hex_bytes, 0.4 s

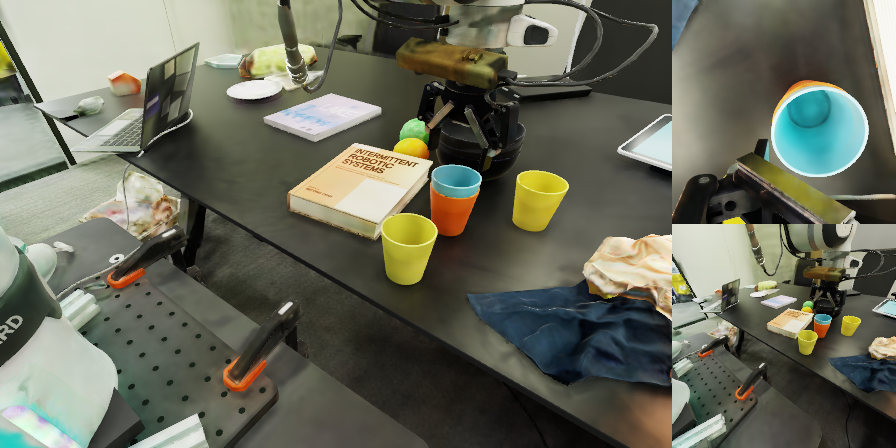R 185 282 563, -1 100 1, -66 -1 75, 91. Camera 412, -1 58 81, 100 2 0

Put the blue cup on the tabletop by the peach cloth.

7FC7F57FE800800800001
